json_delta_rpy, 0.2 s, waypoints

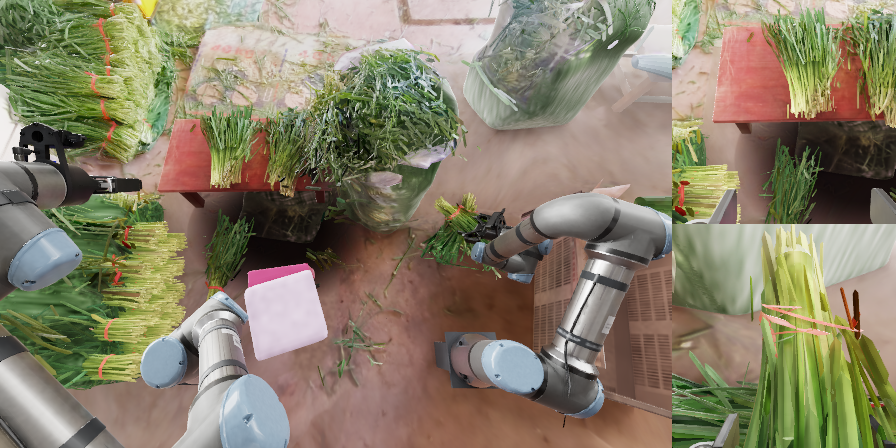R 522 -546 72, 47 63 -62, 80 -60 0, 82. L 378 493 671, 50 1 -87, 0 -100 0, 88. Camera 71 9 1229, 36 0 -93, 1 -100 0

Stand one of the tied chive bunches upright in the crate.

{"right": {"position": {"x": 0.1, "y": -0.1, "z": 10.0}, "rotation": {"roll": -0.1, "pitch": 0.3, "yaw": 0.0}, "grip": 0.49}}
